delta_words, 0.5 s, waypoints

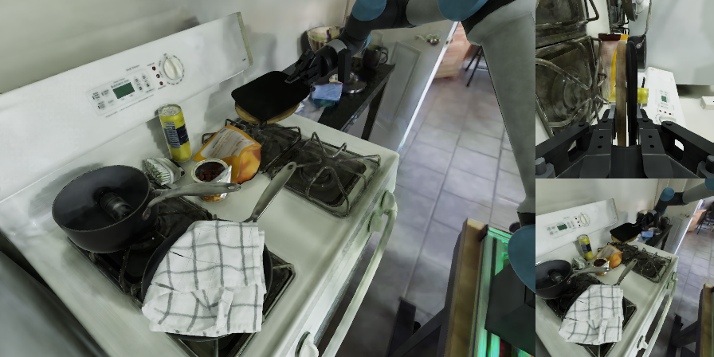R 72 369 760, -75 22 -63, -18 -97 -14, 17. Camera 510, 0 70 71, 100 -1 0

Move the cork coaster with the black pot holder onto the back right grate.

R right 5 down 3 away 6 tipaway 0 close 17
